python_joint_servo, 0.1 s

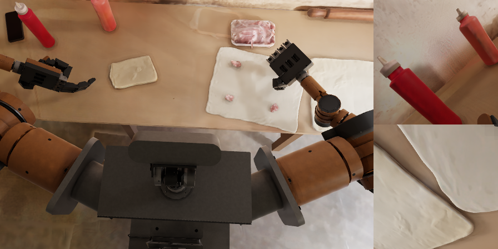R joints 91 -62 64 90 -68 -15 -114, 487 -426 24, 13 -38 -92, -99 -1 -13, 33, tips -95 -78 145, -94 -112 149, -68 -126 146, -38 -90 42, -19 -109 35. L joints -69 -53 -155 93 -109 -126 -16, 432 519 115, 93 1 -36, 1 -100 0, 151, tips -94 46 167, -184 208 115, -159 231 111, -37 91 43, -19 109 35. Camera -147 -21 1189, 30 1 -95, 5 -100 1
right.servo_j([1.585, -1.090, 1.121, 1.567, -1.195, -0.268, -1.997])
right.gripper.move(0.033)
right.move_thumb(-0.095, -0.078, 0.145)
right.move_index(-0.094, -0.112, 0.149)
right.move_middle(-0.068, -0.126, 0.146)
right.move_ring(-0.038, -0.090, 0.042)
right.move_little(-0.019, -0.109, 0.035)
left.servo_j([-1.211, -0.931, -2.697, 1.627, -1.903, -2.198, -0.274])
left.gripper.move(0.151)
left.move_thumb(-0.094, 0.046, 0.167)
left.move_index(-0.184, 0.208, 0.115)
left.move_middle(-0.159, 0.231, 0.111)
left.move_ring(-0.037, 0.091, 0.043)
left.move_little(-0.019, 0.109, 0.035)

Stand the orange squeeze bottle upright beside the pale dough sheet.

right.servo_j([1.562, -1.083, 1.125, 1.606, -1.151, -0.282, -2.046])
right.gripper.move(0.046)
right.move_thumb(-0.094, -0.075, 0.148)
right.move_index(-0.100, -0.121, 0.153)
right.move_middle(-0.077, -0.140, 0.150)
right.move_ring(-0.038, -0.091, 0.042)
